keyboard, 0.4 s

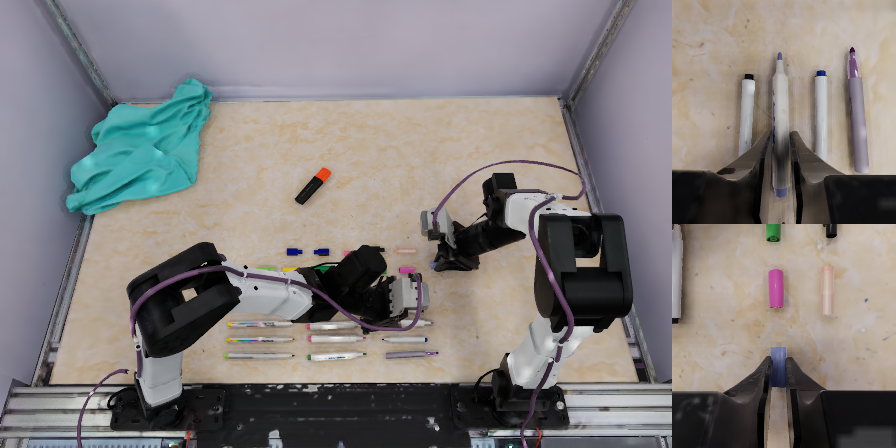R 179 939 432, -74 68 -1, 1 2 100, 11. L 92 948 317, 78 62 -2, -1 -3 -100, 12. Camera 969, -3 87 49, 100 3 0

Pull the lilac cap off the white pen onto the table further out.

R> f3 s1 x11 L> f3 x12
